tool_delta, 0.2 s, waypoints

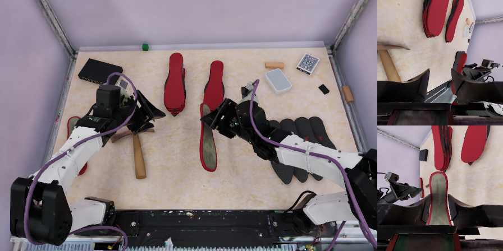R 42 794 458, -55 44 71, 65 76 3, 49. L -136 794 468, 53 63 57, 66 -72 18, 61. Camera 956, -3 87 49, 100 3 0

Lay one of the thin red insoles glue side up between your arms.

R488554511462500469481 L509437496543487519499
